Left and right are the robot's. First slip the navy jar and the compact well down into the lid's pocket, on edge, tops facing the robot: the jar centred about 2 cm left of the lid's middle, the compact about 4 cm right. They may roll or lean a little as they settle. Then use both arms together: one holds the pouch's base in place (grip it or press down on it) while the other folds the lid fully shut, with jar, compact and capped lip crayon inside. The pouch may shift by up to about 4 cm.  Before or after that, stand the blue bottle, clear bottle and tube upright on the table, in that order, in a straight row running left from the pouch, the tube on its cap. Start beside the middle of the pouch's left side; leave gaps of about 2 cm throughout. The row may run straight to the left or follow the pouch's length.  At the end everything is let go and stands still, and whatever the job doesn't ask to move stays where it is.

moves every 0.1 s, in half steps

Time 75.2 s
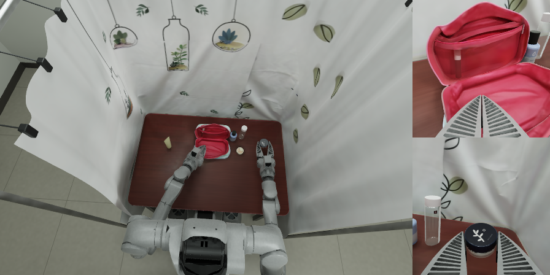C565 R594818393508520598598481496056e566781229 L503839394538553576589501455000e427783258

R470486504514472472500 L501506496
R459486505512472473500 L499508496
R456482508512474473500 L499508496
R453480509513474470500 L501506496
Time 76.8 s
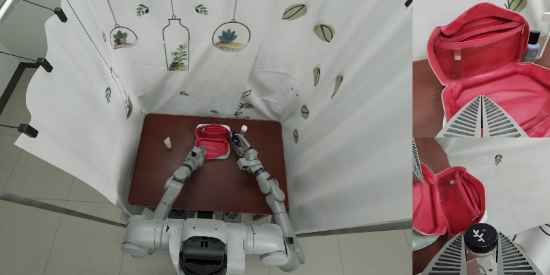C565 R549811397458517589533411532056e586778239 L503839394538553576589501455000e427783258

R436480517505482465500 L501506496
R436478517503484465500 L499506496
R440476517503484463500 L499506496
R441476519503484463500 L499506496
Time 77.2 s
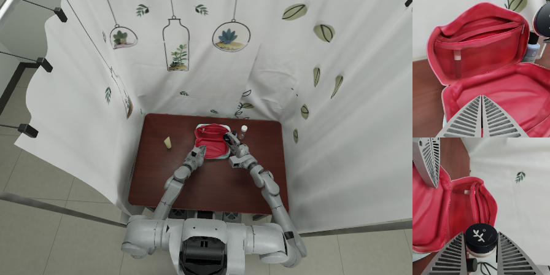C565 R535809399453527584505406534056e589778244 L503839394538553576589501455000e427783258

R444476521503484465500 L499506496
R446474522503484465500 L499506496
R451474522501484464500 L501506496
R455474523501482464500 L499506496
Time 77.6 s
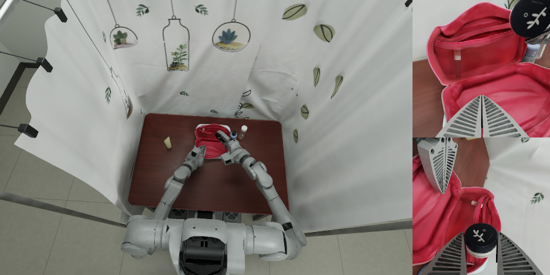C565 R524808401451540578477409533056e590777254 L503839394538553576589501455000e427783258

R458472526503482465500 L499506496
R462474525503480465500 L499506496
R463476523503480465500 L499506496
R472476524505478465500 L501506496
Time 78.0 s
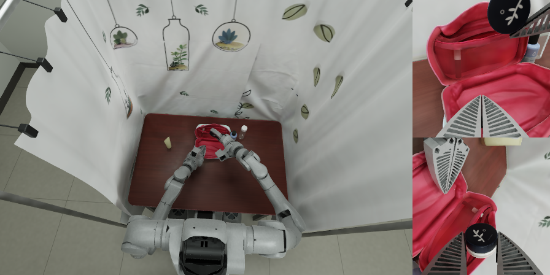C565 R515806404452552571451417528056e591775268 L503839394538553576589501455000e427783258

R476480523504476467500 L499506496
R485484524504476467500 L499506496
R487486523506478467500 L499506496
R495486518506486479500 L499506496
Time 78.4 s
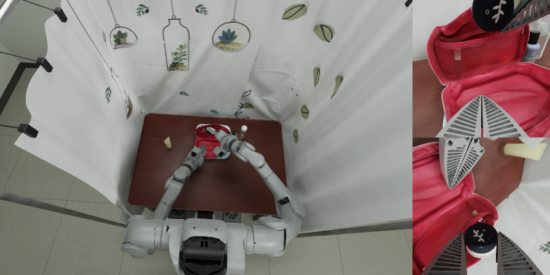C565 R512805406454561565431429517056e592771281 L503839394538553576589501455000e427783258

R495488516505484482500 L499506496
R495500512503480476500 L499506496
R501494515505486482500 L501506496
R501492515505484484500 L499506496
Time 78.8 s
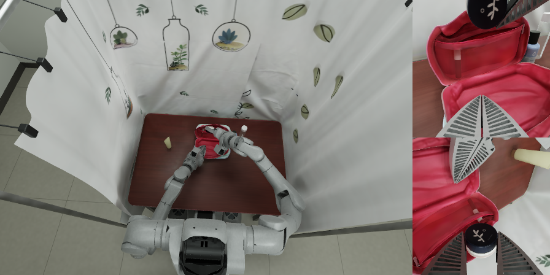C565 R510806408455565561422438508056e592768289 L503839394538553576589501455000e427783258

R497500509505480477500 L499506496
R502494514504484480500 L499506496
R502494514505482482500 L499506496
R501500510505476477500 L499506496
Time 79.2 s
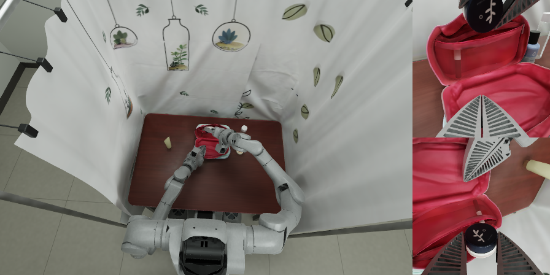C565 R510807409456570556413450495056e592764295 L503839394538553576589501455000e427783258

R503498510505482482500 L499506496
R503490510504494492500 L499506496
R502494506 L499506496
L499506496
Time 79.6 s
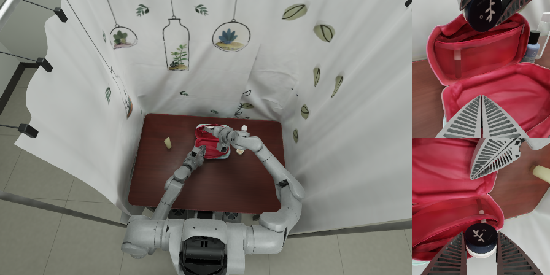C565 R511807410458571556411455490056e591761298 L503839394538553576589501455000e427783258

L501506496
L499506496
L499506496
L499506496
L499506496
L499506496
L499506496
L501506496
L499506496
L499506496
R502510514 L499506496
R505522528 L499506496
R503526522 L499506496
R501528510 L499506496
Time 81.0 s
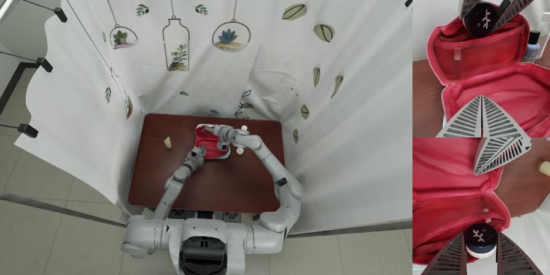C565 R511811414458571556411456489056e590761300 L503839394538553576589501455000e427783258

R499530504490502501500 L499506496
R501534502481502500500 L501506496
R496526501473496500500 L499506496
R496522501471490501500 L499506496
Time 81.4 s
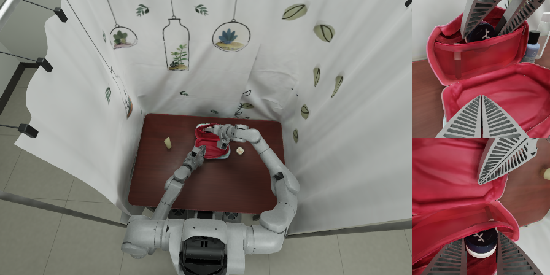C565 R511819413457579544411454495056e585758306 L503839394538553576589501455000e427783258

R500506506483492499500 L499506496
R497502505487492500500 L499506496
R497508503485490501500 L499506496
R497508503485490501500 L499508496
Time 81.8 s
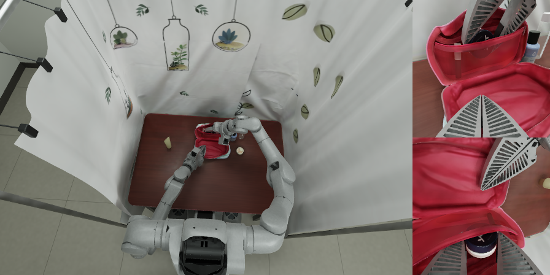C565 R511821413455583531411454494055e579751315 L503839394538553576589501455000e427783258

R499500504494494500500 L499506496
R499500504497496499500 L499506496
R501506504496498499500 L499506498
R501508504496498499500 L499506498
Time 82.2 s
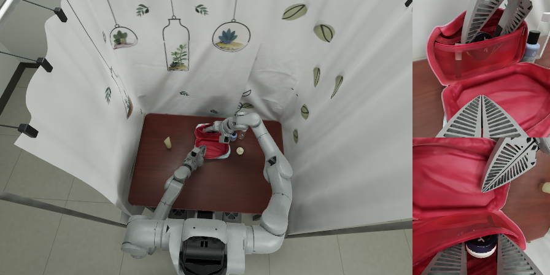C565 R511822413454585526412454493055e576747319 L503839394538553576589501455000e427783258

R501508502496498499500 L499506496
R503510501496498499500 L499506496
R503506503 L499506498
L499506498
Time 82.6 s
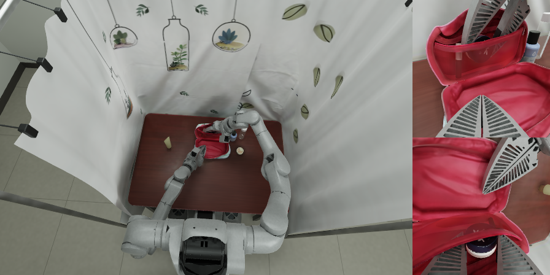C565 R511824413453585524412453493055e573745321 L503839394538553576589501455000e427783258

Re508492504 L499506496
Re509492501 L499506496
R500492506 L499506498
R497496505 L499506498
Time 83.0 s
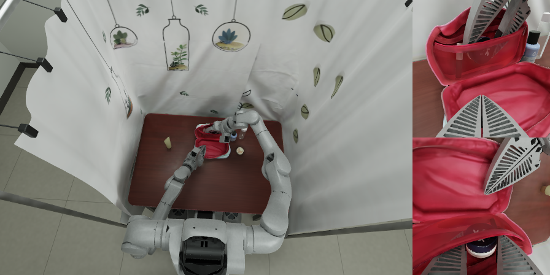C565 R511824412454586523411454492055e574744322 L503839395538553576589501455000e427783258

R499498503 L499506496
L501506496
L501506496
L501506496
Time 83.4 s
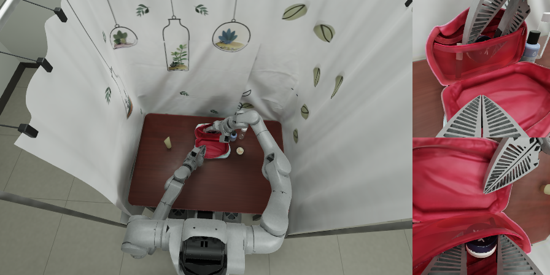C565 R511824413454585524412454493055e574744322 L503839395538553576589501455000e427783258

L501506496
L501506496
L501506496
L501506497
